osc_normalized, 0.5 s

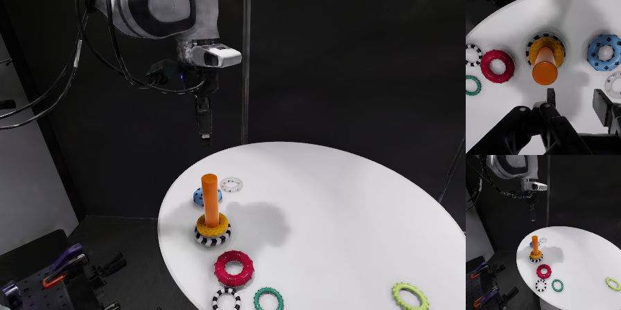R 515 -55 286, 0 -1 -100, 58 82 0, 44. Camera 188 -487 535, 61 63 -48, 71 -70 -1

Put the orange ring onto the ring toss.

[0.003, 0.003, 0.000, 0.000, 0.000, 0.000, 0.00]
